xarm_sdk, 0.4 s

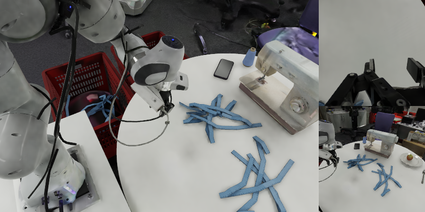R 413 69 127, -12 9 -99, -23 97 12, 56. Camera 144 -432 843, 31 55 -77, 87 -49 0
arm.set_servo_cartesian([413.2, 68.8, 126.8, 173.2, -5.2, -165.8])
arm.set_gripper_position(542)

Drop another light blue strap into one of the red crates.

arm.set_servo_cartesian([438.7, -83.9, 131.6, 176.1, -4.0, -174.3])
arm.set_gripper_position(545)
